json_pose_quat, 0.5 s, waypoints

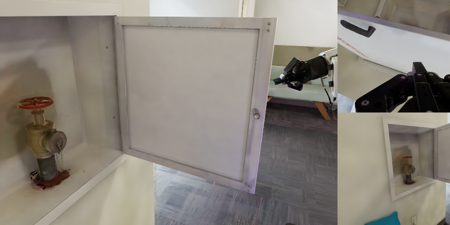R 301 -388 479, 81 47 -34, 20 33 92, 1. Camera 203 613 706, 44 -83 -35, -88 -47 0
{"arm": {"position": [0.301, -0.388, 0.479], "rotation": [0.333, 0.341, 0.745, 0.467], "gripper": 0.001}}

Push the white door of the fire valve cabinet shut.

{"arm": {"position": [0.401, -0.381, 0.489], "rotation": [0.355, 0.309, 0.718, 0.512], "gripper": 0.000}}
